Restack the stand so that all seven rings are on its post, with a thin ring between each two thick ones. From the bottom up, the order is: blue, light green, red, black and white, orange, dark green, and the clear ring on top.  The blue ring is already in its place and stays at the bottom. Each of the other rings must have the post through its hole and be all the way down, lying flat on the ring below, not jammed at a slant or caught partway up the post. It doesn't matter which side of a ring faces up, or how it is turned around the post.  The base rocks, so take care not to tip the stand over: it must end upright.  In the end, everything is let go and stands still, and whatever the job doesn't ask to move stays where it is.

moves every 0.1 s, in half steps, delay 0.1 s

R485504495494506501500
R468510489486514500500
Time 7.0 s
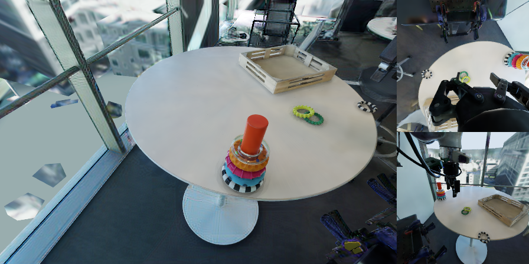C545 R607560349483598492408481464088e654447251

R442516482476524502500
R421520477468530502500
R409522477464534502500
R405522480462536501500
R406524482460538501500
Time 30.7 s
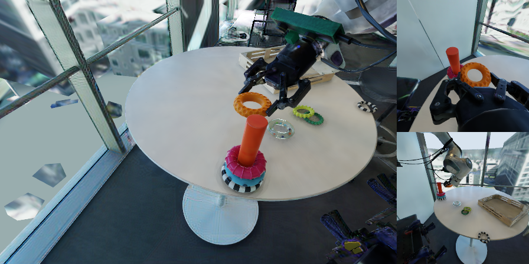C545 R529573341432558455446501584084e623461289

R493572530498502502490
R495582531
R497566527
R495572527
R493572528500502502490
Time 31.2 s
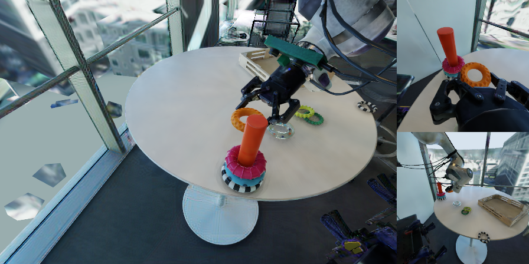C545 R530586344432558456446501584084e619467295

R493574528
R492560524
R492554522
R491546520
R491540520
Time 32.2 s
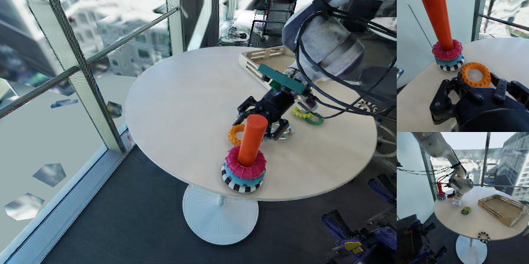C545 R530602346432559457447501585084e614476302

R492524514
R492522514
R492518514
R492512514
R492506514
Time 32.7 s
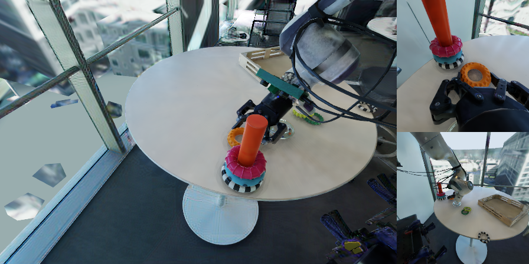C545 R530606346432559457447501585084e613478304

R494502513
R494502513
R496502511
R497504507
hold
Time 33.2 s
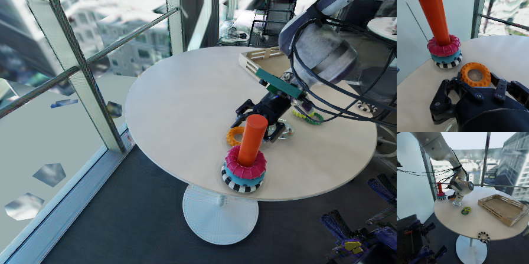C545 R529606348431558457447500585084e613479305

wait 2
R501496496
R502496498
R502496498
R502496498
R502496498
R502496498
R502496498
R502496498498500500514
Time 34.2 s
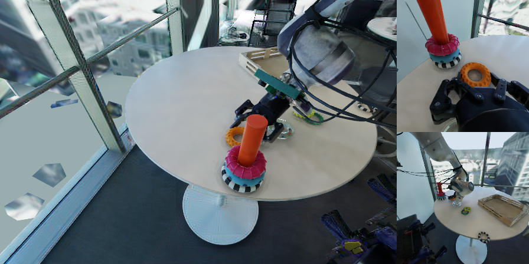C545 R528606348431558457447500585084e613480305

R504498497
R504498497
hold
hold
hold
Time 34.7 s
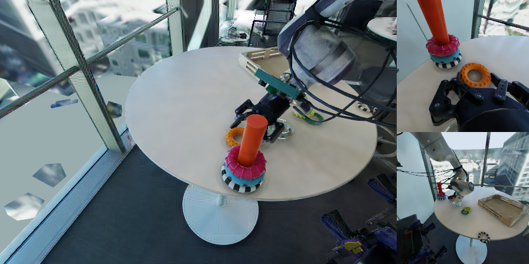C545 R529606348430557456447500585088e614479305

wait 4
R522486512
R543474525
R553462525497504496500
R558454520495504493500
R545454500485512484500
R530458485477518475500
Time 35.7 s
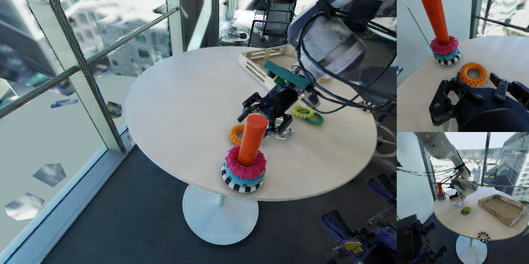C545 R536601353429557458451503587088e617477304

R517462469473524470500
R512464461470526467500
R509468456470528465500
R509470456470528465500
R510472454472528464500
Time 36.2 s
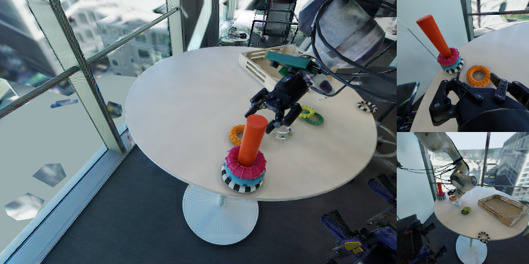C545 R537593348431558457468528590088e619470299

R512476453473530462500
R513482459473530462500
R512486465473530462500
R511492472473530462500
R510496478473530462500
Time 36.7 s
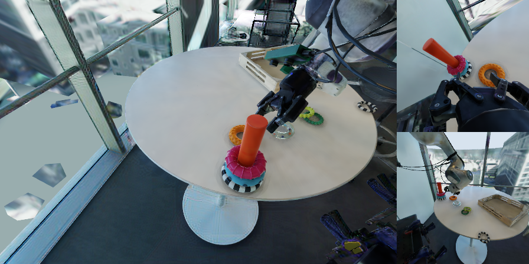C545 R538588341435562456491551585088e620465293

R509498480473530462500
R509498480473530462500
R508496478475530464500
R506496477475530464500
R506494477475530464500
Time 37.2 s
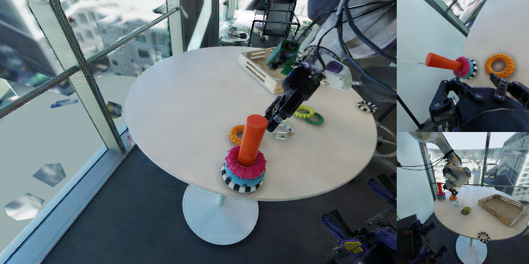C545 R538587336439565454517567572088e621463289

R506496477475530464500
R505498485485522472500
R506498487488520476500
R508500486488518476500
R508500486486520476500
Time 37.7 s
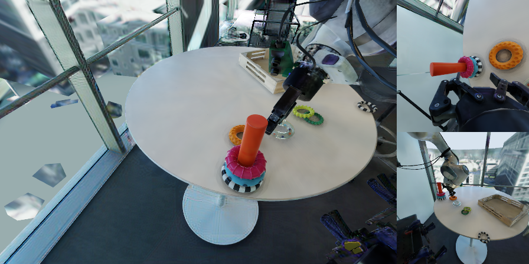C545 R539585332442566452538573556088e621461287

R506498487486518476500
R505498485486518476500
R504498489493512481500
R503498493498506486500
R504498497501502492500
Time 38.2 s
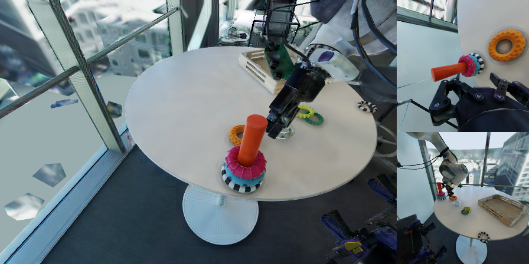C545 R539585330444567451550574545088e621460285

R504500499503500493500
R504500501503500495500
R504500499503500495500
R502500500503500495500
hold
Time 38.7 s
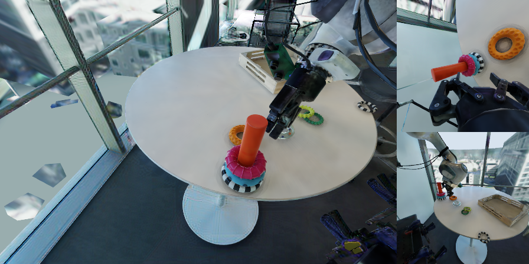C545 R539585330445568451552573544088e621460285

hold
R500502502
R500504502
R500504502
hold
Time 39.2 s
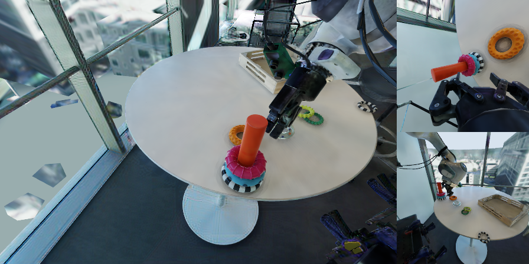C545 R540585330446569452553572545088e621460284

hold
hold
R491512493500500500460
R483520487500500500460
R479524483500500500460
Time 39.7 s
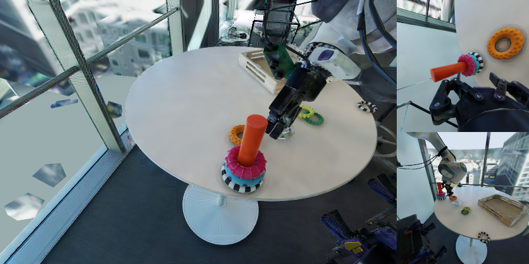C545 R539585329446570453553572545075e621460284

R479520485500500502460
R481516493498500502466
R479518494499502504476
R477520494499502504485
R474522492499502504495
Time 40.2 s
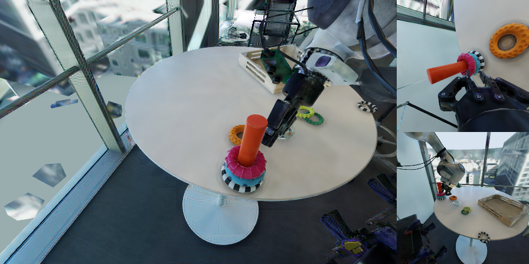C545 R538588327448571452553570547031e620460284

R475518494
R475518494499502506500
R475518494499504506500
R473520495499504506500
R474522492499502506500
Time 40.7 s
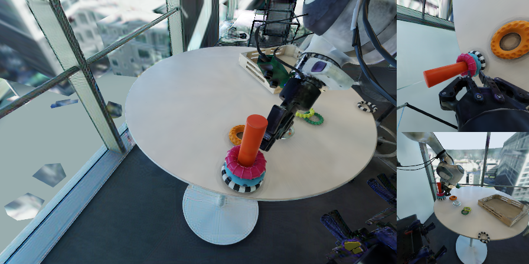C545 R537590325448571453554570546031e619461284

R477518494499502506500
R479514497499502506500
R482510501499502506500
R482508503499502506500
R482506503499502508500
